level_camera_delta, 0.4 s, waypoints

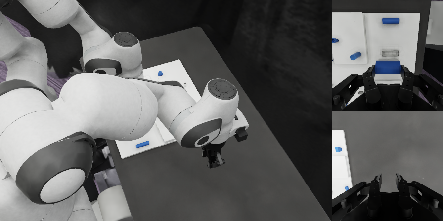R 127 953 524, 0 100 0, 36 0 -93, 32. L -123 1046 792, 0 100 0, -94 -1 -35, 55. Camera 1140, 0 80 59, 100 0 0

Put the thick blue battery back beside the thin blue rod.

R500500500500500500499 L515520430501499499460
